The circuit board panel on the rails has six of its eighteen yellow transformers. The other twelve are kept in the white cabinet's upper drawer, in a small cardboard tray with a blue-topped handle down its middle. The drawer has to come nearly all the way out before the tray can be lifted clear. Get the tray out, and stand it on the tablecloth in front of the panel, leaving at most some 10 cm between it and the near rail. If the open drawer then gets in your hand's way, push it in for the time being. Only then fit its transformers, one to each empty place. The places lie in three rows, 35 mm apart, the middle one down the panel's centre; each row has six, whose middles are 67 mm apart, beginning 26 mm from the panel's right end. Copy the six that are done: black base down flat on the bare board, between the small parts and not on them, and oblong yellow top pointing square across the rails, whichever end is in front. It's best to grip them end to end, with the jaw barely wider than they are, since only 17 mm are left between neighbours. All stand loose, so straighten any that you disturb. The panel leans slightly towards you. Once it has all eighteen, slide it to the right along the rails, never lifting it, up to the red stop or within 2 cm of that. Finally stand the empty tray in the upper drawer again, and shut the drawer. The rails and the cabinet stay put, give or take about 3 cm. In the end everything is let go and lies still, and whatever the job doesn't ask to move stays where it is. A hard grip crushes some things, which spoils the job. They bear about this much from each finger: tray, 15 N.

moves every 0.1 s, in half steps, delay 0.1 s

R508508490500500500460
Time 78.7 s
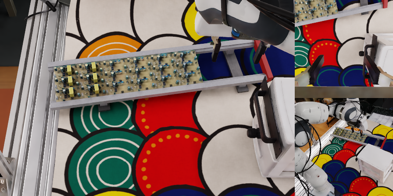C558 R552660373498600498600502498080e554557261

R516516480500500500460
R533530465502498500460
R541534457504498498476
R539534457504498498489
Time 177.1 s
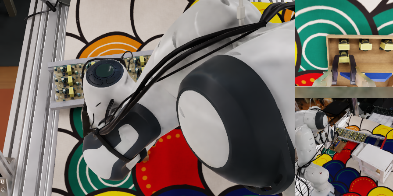C558 R486722347500600500484500599017e536572295

R500502502500500500494
R500502502500500500494
R500486502500500500504
R500470500
R500430498
R502402496
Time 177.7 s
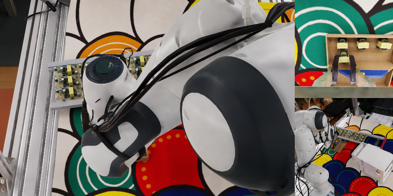C558 R485718348500600500484500599017e537570292

R514418518
R525454542502500500500
R523486548
R523494550
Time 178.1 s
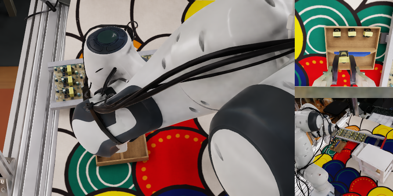C558 R488704353500600502484498599017e541565283

R521494554504498500500
R529500565
R533504567504498500500
R527502565504498500500
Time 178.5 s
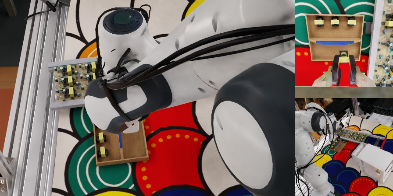C558 R494703365499600504484496599017e543567288

R525498562506500500500
R527500563
R529502565504498500500
R529500565504498500500
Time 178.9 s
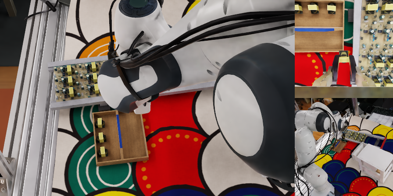C558 R500703379499600507484493598017e545570294

R525508556504498500500
R519516548
R513518540502500500500
R511514532
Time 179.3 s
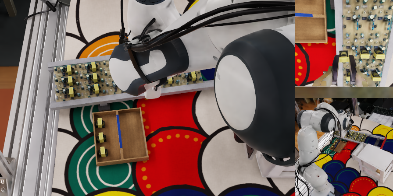C558 R505706390498600509483490598017e546574300

R506504518502500500500
R500510508
R498516504
R498520504
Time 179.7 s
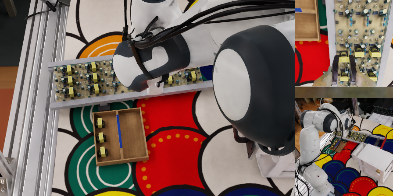C558 R506708393498599510483490598017e547576303

R500516504
R498512502
R498512502
R498514504
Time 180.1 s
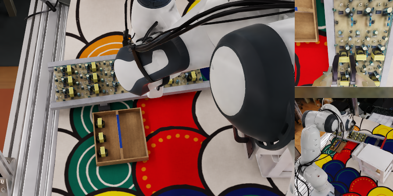C558 R506712394498599510483490598017e546578305

R498508504
hold
hold
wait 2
R500502500502500500514
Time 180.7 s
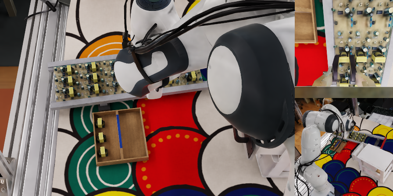C558 R506713394498599510483490598017e546579306

R500502500502500500505
hold
R502496498
R500494498
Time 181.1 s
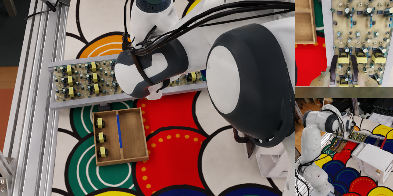C558 R506713394498599511483489598023e546579306

hold
hold
R500480496
R500460496
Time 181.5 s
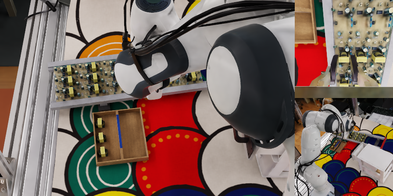C558 R506713394498599511483489598022e546579305

R480458476496500500500
R459472457494502500500
R451488455494504502500
R455498459496504500505
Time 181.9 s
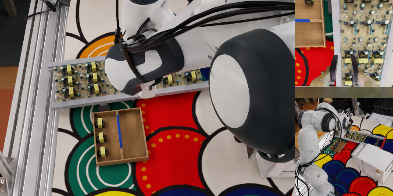C558 R501706388499600509484491598022e545575301

R459506459496504500505
R447512453494504500500
R461506469
R465504473496504500500
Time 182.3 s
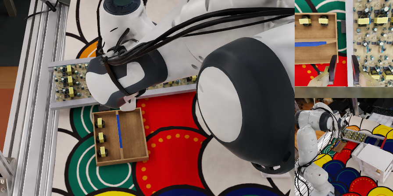C558 R490707379499600505487495599027e541574299

R465508469496506500500
R453510461
R461508469496502500500
R480504486
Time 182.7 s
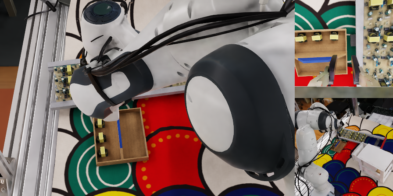C558 R482708372499600503490497599027e538574298

R486504490
R482504488498502500500
R480504486
R486504490
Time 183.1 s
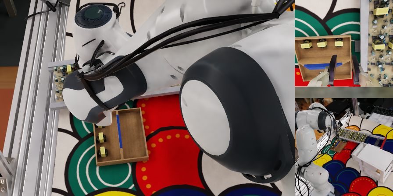C558 R479709369499600501491499600027e537574298

R488502494498502500500
R488504492
R486504492
R488502494
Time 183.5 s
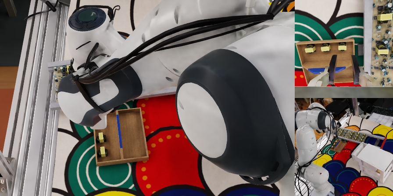C558 R477709367500600500491500600027e536574298

R494502498
hold
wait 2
R498516502500502500500
R498530502
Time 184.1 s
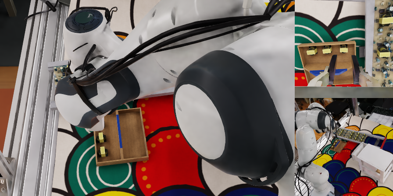C558 R476710367500600500492500600027e535575299

R500546502500502500500
R500548504
R500540504
R498532504
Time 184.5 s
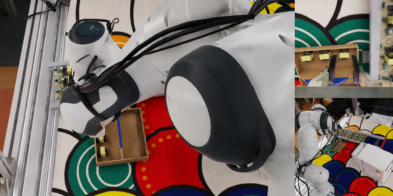C558 R476720367500600499493501600027e534579303

R498518502
R500512502
R500504502500502500484
R500502502500502500484
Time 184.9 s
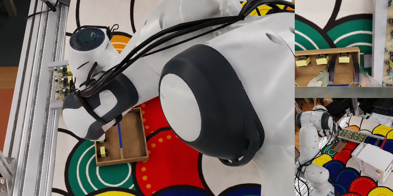C558 R476722366500600499493501600023e533581304

R498500504500500500492
R500500502500500500494
R500500502500500500494
R500500500500500500494
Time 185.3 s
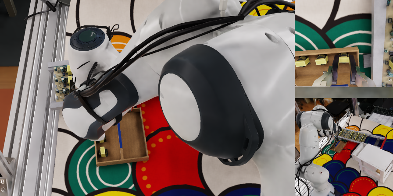C558 R476722367500600500494500600017e533581304

R500484500500500500504
R500468500
R502432504
R504410508
R513428532502496500500
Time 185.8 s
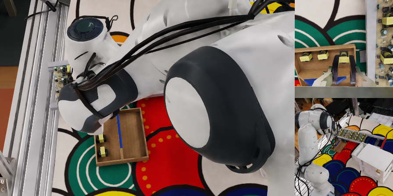C558 R476714368500600500494500600017e534578301

R519464552504494500500
R519492562504496502500
R519494566504494500500
R517486566506494500500
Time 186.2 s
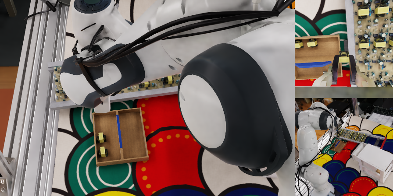C558 R479706379499600503491497600017e537576300

R515490564506496500500
R519496566506494500500
R519494568504494500500
R519492566504496500500
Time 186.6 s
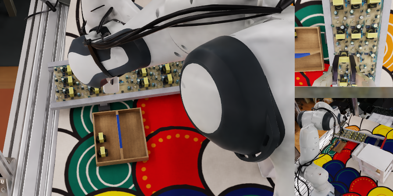C558 R483703394498600508486492599017e538580305

R515500560504496500500
R511512550504496500500
R509516542504496500500
R509510536
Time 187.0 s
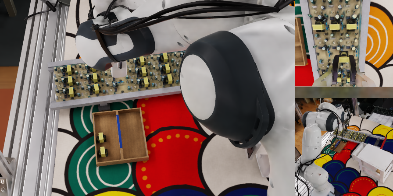C558 R486705405498599510484490598017e539585310

R506502522
R502510508
R500516502
R500520502
